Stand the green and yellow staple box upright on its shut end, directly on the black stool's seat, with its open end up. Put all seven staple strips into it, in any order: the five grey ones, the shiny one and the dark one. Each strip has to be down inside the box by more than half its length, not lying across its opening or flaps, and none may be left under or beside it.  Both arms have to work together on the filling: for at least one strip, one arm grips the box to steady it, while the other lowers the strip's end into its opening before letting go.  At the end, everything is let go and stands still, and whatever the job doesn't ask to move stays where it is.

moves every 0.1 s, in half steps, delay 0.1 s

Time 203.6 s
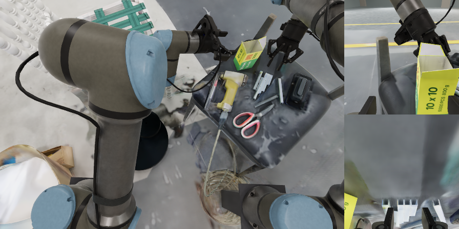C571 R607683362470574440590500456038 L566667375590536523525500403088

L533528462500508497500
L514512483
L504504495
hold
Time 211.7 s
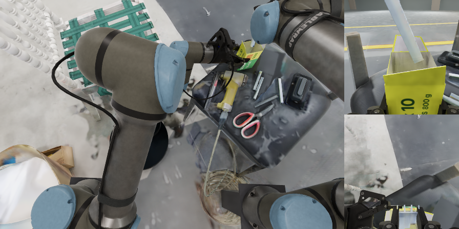C571 R578637380491591541598500522025 L578673372592534520521500402054

R502526488513500503490
R503524487512500504490
R504524488512500502490
R503526490512500502490
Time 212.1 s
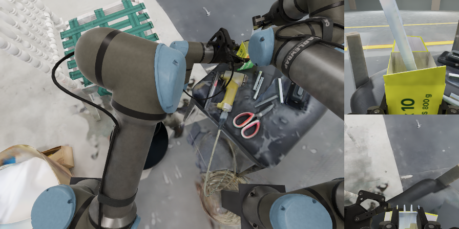C571 R578642378489587547598500522025 L578673372592534520521500402054

R502528491512500502490
R502528491512500504490
R501530493510500503490
R503530492510500503490
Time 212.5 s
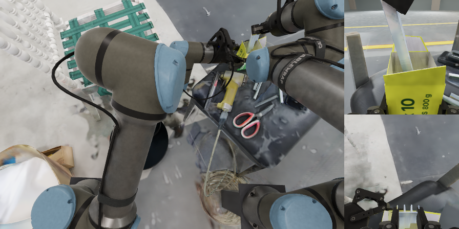C571 R578647376488583554597500522025 L578673372592534520521500402054

R502530494509502502490
R502530494509500502490
R501530496509500502490
R501530496509500502490
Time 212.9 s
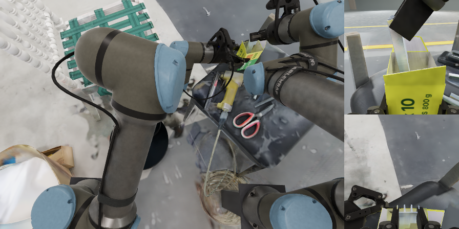C571 R579652376487580559597500522025 L578673372592534520521500402054

R502532497509500502490
R502532497506500502490
R501532496506500502490
R501530496506500502490
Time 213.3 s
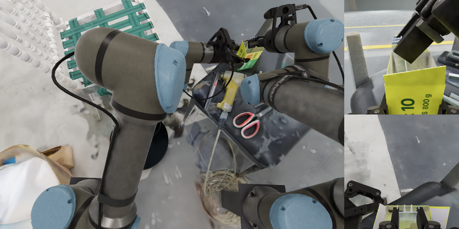C571 R579657375486577562597500522025 L578673372592534520521500402054

R502530497507500501490
R501528498
R501516498503500500514
R498506499500500500511
